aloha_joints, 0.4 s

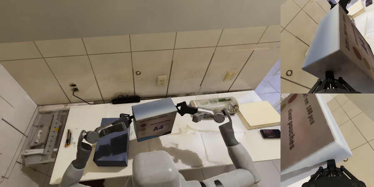R joints 27 64 -8 -102 32 -21 52, 450 -179 388, 41 91 -5, 51 -18 84, 0. L joints -32 53 4 -128 -30 31 -50, 404 81 388, 49 -85 -19, -72 -28 -63, 0. Camera -71 56 1129, 66 -4 -75, -9 -100 -3
[-0.552, 0.919, 0.072, -2.231, -0.531, 0.549, -0.869, 0.00, 0.463, 1.119, -0.134, -1.775, 0.566, -0.360, 0.908, 0.00]

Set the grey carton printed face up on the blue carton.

[-0.473, 0.951, -0.055, -2.261, -0.575, 0.536, -0.903, 0.00, 0.517, 1.078, -0.168, -1.839, 0.563, -0.326, 0.896, 0.00]
